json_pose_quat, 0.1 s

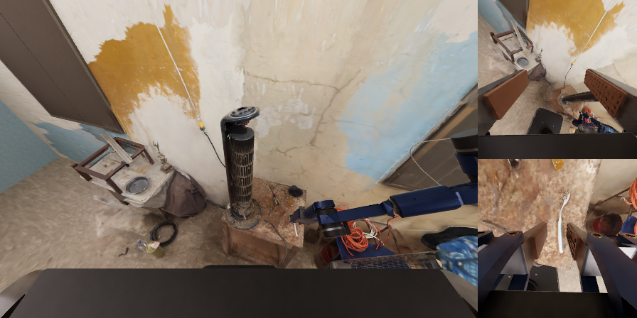R 375 -284 61, 26 -3 -97, -13 -99 0, 28. L 287 489 792, 74 -7 -67, 33 -83 45, 75. Base. Camera 21 2 858, 71 0 -71, 0 -100 0
{"right": {"position": [0.375, -0.284, 0.061], "rotation": [0.007, 0.989, -0.063, 0.132], "gripper": 0.028}, "left": {"position": [0.287, 0.489, 0.792], "rotation": [0.147, 0.879, 0.250, 0.379], "gripper": 0.075}, "base": [0.000, 0.000, 0.000]}

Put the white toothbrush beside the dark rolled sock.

{"right": {"position": [0.373, -0.291, 0.023], "rotation": [0.008, 0.989, -0.060, 0.132], "gripper": 0.029}, "left": {"rotation": [0.146, 0.879, 0.250, 0.380]}}
